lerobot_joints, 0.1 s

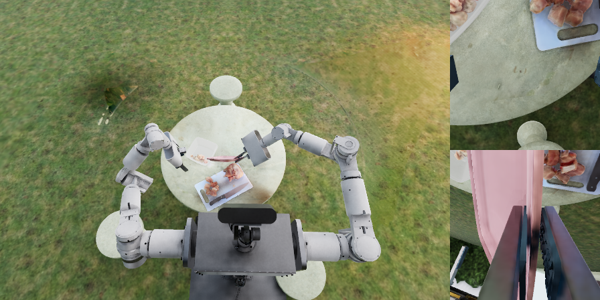R joints 7 91 -15 -56 -38 -54 -81, 461 12 231, -12 68 -72, -88 -41 -24, 7. L joints -145 -71 130 -103 -67 115 8, 443 298 236, 0 -26 -96, -94 -33 9, 94. Camera -121 42 1355, 50 3 -87, 2 -100 -2
{"right_j1.pos": 7.2, "right_j2.pos": 91.2, "right_j3.pos": -15.4, "right_j4.pos": -56.1, "right_j5.pos": -37.7, "right_j6.pos": -53.6, "right_j7.pos": -80.7, "right_grip.pos": 8, "left_j1.pos": -145.0, "left_j2.pos": -71.0, "left_j3.pos": 129.9, "left_j4.pos": -103.2, "left_j5.pos": -67.0, "left_j6.pos": 114.8, "left_j7.pos": 7.5, "left_grip.pos": 100}

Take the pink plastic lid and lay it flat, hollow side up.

{"right_j1.pos": 7.0, "right_j2.pos": 91.3, "right_j3.pos": -15.2, "right_j4.pos": -56.0, "right_j5.pos": -37.5, "right_j6.pos": -54.0, "right_j7.pos": -80.6, "right_grip.pos": 0, "left_j1.pos": -146.3, "left_j2.pos": -73.7, "left_j3.pos": 133.3, "left_j4.pos": -102.1, "left_j5.pos": -68.4, "left_j6.pos": 106.5, "left_j7.pos": 18.5, "left_grip.pos": 100}
